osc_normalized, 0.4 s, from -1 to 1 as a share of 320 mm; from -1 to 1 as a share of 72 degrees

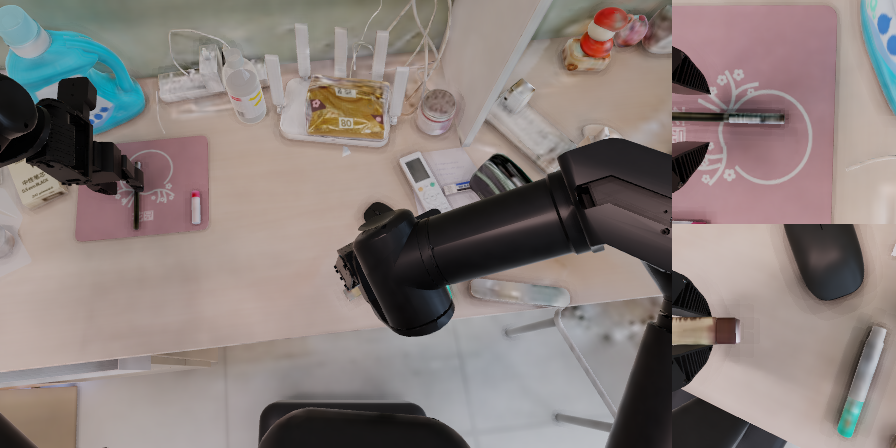R 319 -34 48, 0 2 -100, -87 -49 -1, 22. L 504 423 58, 8 1 -100, 12 -99 0, 40. Camera 167 11 849, 32 1 -95, 1 -100 -1

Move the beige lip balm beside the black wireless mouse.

[-0.002, -0.002, -0.063, 0.002, 0.001, 0.053, 0.75, 0.000, 0.000, 0.000, 0.000, 0.000, 0.000, 0.15]
